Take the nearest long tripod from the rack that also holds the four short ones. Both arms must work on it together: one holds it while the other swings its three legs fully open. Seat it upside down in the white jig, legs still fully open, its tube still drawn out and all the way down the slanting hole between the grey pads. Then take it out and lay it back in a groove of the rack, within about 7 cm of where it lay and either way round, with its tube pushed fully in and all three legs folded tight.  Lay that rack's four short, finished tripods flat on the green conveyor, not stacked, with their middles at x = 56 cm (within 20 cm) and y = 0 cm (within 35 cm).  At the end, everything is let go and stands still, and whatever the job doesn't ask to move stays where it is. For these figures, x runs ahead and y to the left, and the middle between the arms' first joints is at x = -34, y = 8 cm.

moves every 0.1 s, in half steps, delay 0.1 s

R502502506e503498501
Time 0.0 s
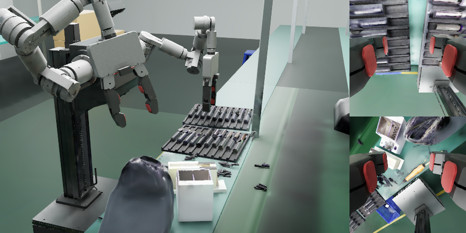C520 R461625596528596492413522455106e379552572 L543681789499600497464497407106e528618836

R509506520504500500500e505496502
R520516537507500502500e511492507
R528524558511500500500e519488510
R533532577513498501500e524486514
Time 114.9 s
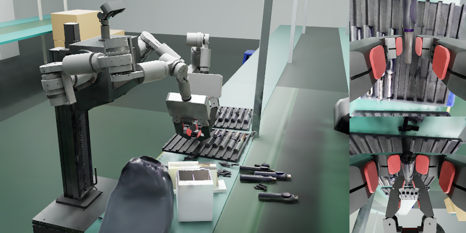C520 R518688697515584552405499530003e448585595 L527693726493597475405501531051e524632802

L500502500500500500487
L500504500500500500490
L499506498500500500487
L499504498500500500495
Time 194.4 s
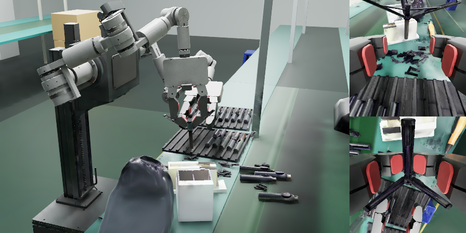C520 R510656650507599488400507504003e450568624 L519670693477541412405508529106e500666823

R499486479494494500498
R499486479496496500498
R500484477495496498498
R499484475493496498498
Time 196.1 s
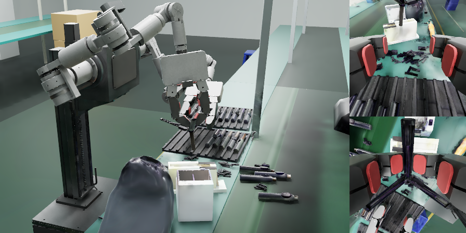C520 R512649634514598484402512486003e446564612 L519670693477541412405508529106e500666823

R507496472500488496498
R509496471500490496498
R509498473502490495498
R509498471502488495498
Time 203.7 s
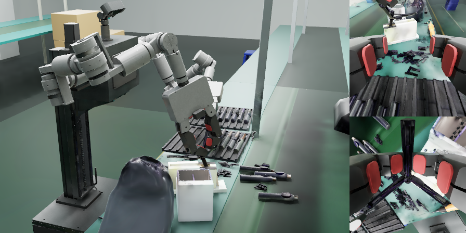C520 R526667610532595501420528447003e432581576 L519670693477541412405508529106e500666823

R511518500490502495498
R510516498490502497498
R511516500490504497498
R511516500490504495498
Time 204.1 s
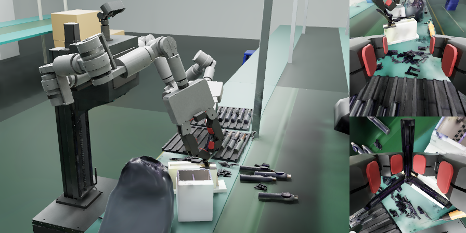C520 R528671610535594493419526447003e434582578 L519670693477541412405508529106e500666823

R506510500492502496498
R506510500493500498498
R506512500493502498498
R506512498492502496498
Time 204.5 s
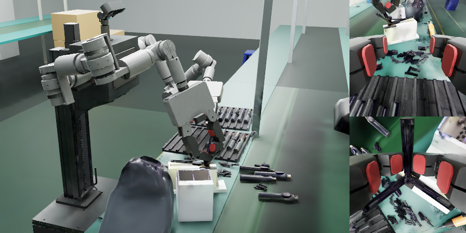C520 R529674610537592487419525447003e437582580 L519670693477541412405508529106e500666823

R508510497492502496498
R506508498493502498498
R504508500495500498498
R504508500495500498498
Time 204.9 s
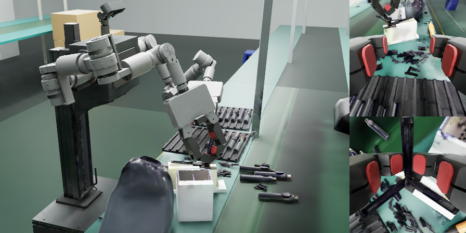C520 R531676610538591482419524447003e439583582 L519670693477541412405508529106e500666823

R505508496495502498498
R504506499495502498498
R504506499495502498498
R504504499
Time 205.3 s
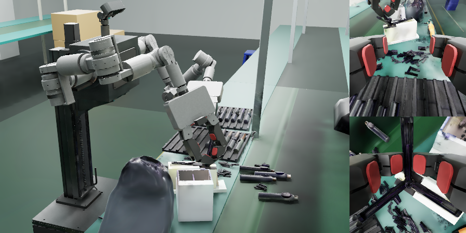C520 R531677609540589479419524447003e440583583 L519670693477541412405508529106e500666823

R504504499497500497498
R501504497
R503504497496500500498
R504504499
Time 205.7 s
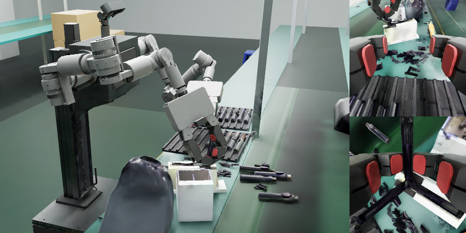C520 R532678609541588477419524446003e440584584 L519670693477541412405508529106e500666823

R502504499497500499498
R502504499497502497498
R502504499
R502504499497500499498
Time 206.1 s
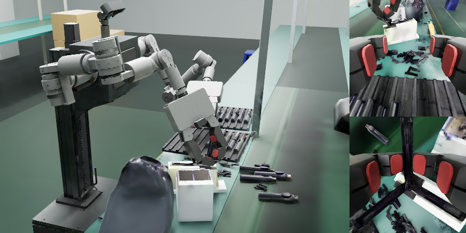C520 R532679608542587474419523447003e441584585 L519670693477541412405508529106e500666823

R503504497496500500498
R503504497495502498498
hold
hold
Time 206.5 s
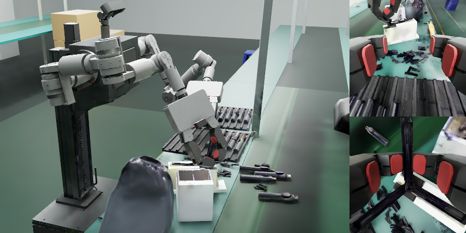C520 R533680608542586472419523446003e442584586 L519670693477541412405508529106e500666823

hold
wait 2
R502504499505498502498
R504506499509496507498
R502502499507498506520
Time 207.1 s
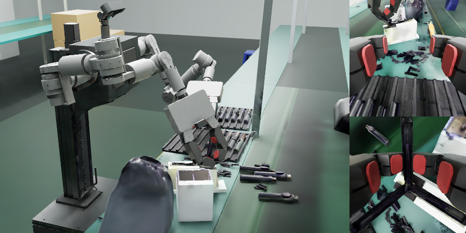C520 R533680608542587474419522446003e442585586 L519670693477541412405508529106e500666823

R498498501503500501520
R496492501500500500540
R495488504500500500524
R491486505500500500536
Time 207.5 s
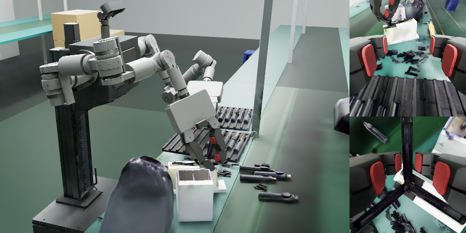C520 R533680608540588476419522446044e441584585 L519670693477541412405508529106e500666823

R491482503500500500525
R491480505500500500540
R491480505500500500534
R489480506500500500511
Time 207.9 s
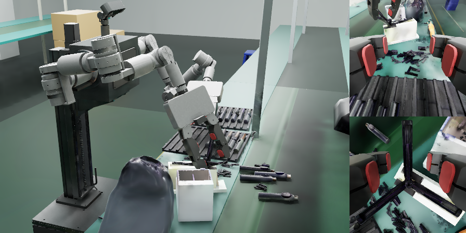C520 R531677609540588476419522446097e441582585 L519670693477541412405508529106e500666823

R489480506
R494488502
hold
hold
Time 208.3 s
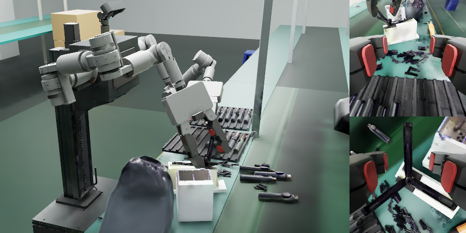C520 R530673610540588476419523446106e440580585 L519670693477541412405508529106e500666823

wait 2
R498492507504498505491
R497482514509498507491
R498484511506498504483
R497490516506498504483
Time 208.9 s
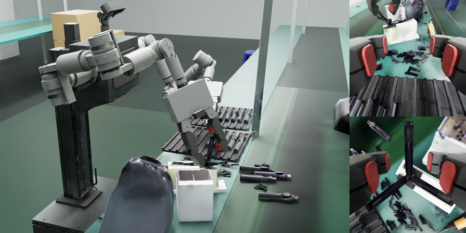C520 R529671612538590479419522446091e440579586 L519670693477541412405508529106e500666823

R495490521506500504483
R494488525506500504483
R497490520504498505483
R497492520504498505483
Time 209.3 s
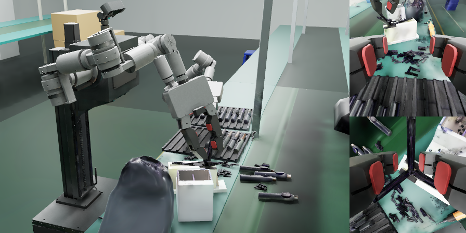C520 R528669615535592483418521447060e441578587 L519670693477541412405508529106e500666823

R496492525505498502487
R496492529505498502483
R495492527504500505496
R496496518503500503488
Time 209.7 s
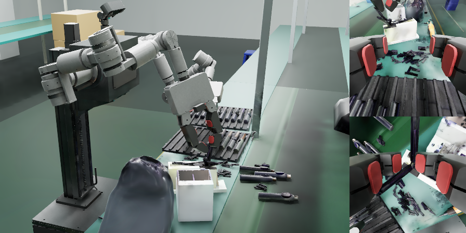C520 R527667621533594486418521447012e442577590 L519670693477541412405508529106e500666823

R497498520503498503496
R497498527504498505500
R498496529506498504500
R498496530505498502499
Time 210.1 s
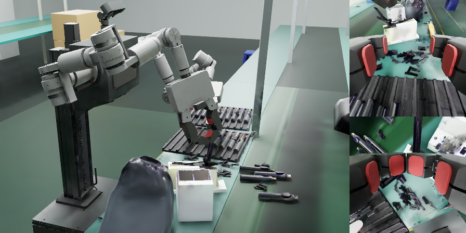C520 R527667626530595489418520446001e444577593 L519670693477541412405508529106e500666823

R498496522503500503499
R499500522
R501502525503500503499
R500502530505498502499
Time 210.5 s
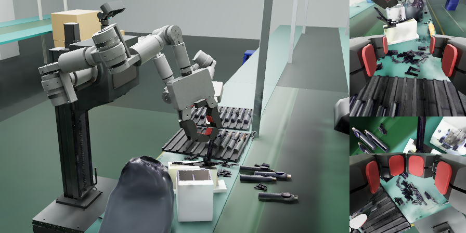C520 R527666630528596492418520447001e445576596 L519670693477541412405508529106e500666823

R499502526
R503506525
R507510525
R508510523
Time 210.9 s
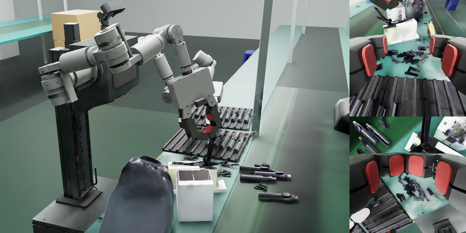C520 R527666636528596494418520446001e447577598 L519670693477541412405508529106e500666823

R511512519
R513516519
R513516517
R514518514
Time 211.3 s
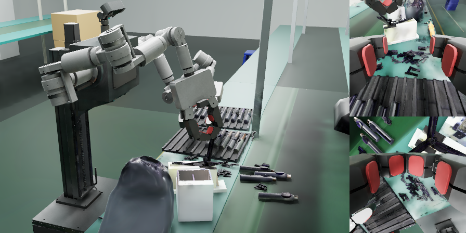C520 R529669640528596494418520446001e449578602 L519670693477541412405508529106e500666823

R514520514
R510512509
R507510506
R508512505
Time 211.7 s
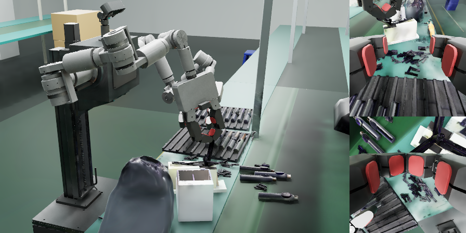C520 R531672642528596494418520447001e451580605 L519670693477541412405508529106e500666823

R507512508
R507510506
R496500495
R486490486
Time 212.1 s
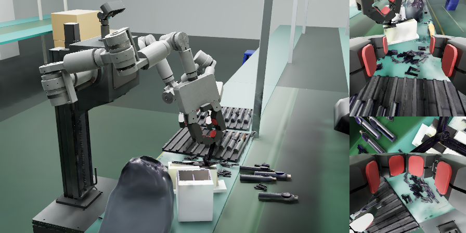C520 R532674643528596494418520446001e451581605 L519670693477541412405508529106e500666823

R483486483
R486486486
R484488485
R480490482
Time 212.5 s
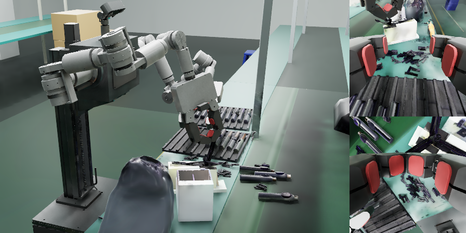C520 R529672640527596494418520446001e449580601 L519670693477541412405508529106e500666823

R478492480
R479492482
R481492484e485486482
R481492484e485486482
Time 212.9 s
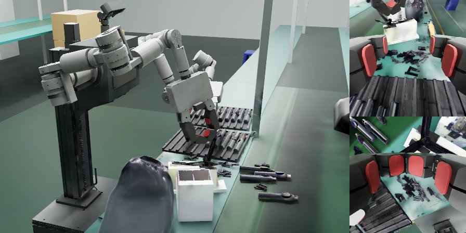C520 R525671637527596494418520446001e446578596 L519670693477541412405508529106e500666823

R479494482
R478496480
R478496480
R479494482
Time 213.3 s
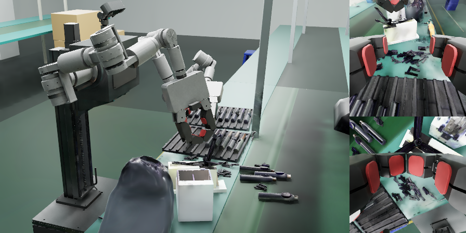C520 R521669634528596494418520446001e443577592 L519670693477541412405508529106e500666823

R484496487
R484498487
R479500484
R477500483
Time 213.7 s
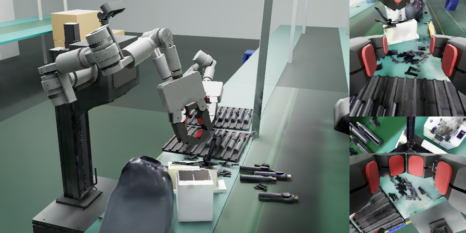C520 R517669630527596494418520446001e440576588 L519670693477541412405508529106e500666823

R478498480
R478500480
R484500487
R483502487
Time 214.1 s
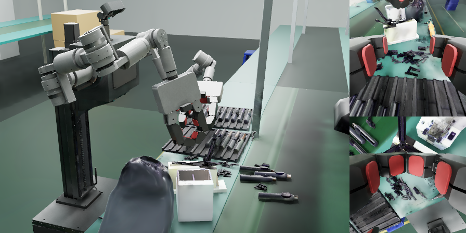C520 R512669626528596494418520446001e436576583 L519670693477541412405508529106e500666823

R479504484
R479506482
R479506482
R479506484
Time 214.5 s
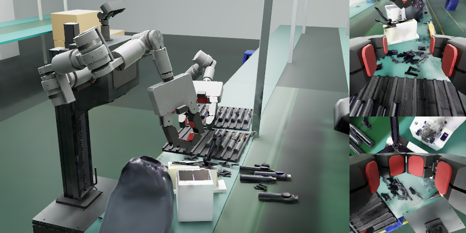C520 R508669623527596494418520446001e434576580 L519670693477541412405508529106e500666823

R482510485
R482514485
R482516485
R482516485
